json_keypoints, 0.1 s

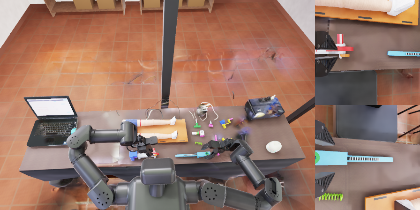R 283 -365 61, -1 47 -88, 100 0 -1, 54. L 285 32 122, 0 -31 -95, -100 0 1, 13. Camera -82 -1 1339, 53 -2 -84, -4 -100 0
{"right": {"points": [283.4, -422.1, 166.8, 245.4, -365.6, 61.2, 319.8, -365.3, 60.8]}, "left": {"points": [286.0, 68.6, 236.4, 268.7, 31.4, 122.4, 302.2, 31.6, 122.2]}}

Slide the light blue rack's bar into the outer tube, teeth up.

{"right": {"points": [283.4, -421.8, 167.0, 244.9, -365.4, 61.3, 320.4, -365.1, 61.0]}, "left": {"points": [287.0, 71.8, 239.6, 269.7, 34.5, 125.6, 303.6, 34.6, 125.5]}}
